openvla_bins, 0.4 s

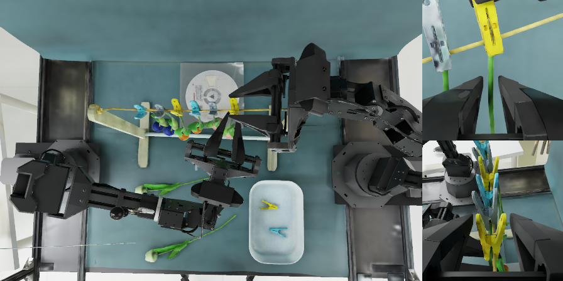R 45 -60 511, -93 -1 36, 7 -98 16, 32. L 41 -41 587, 24 -97 -11, 97 24 -2, 13. Camera 975, -3 -10 -99

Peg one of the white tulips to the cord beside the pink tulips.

132 128 122 128 128 128 135 126 135 127 128 128 128 59
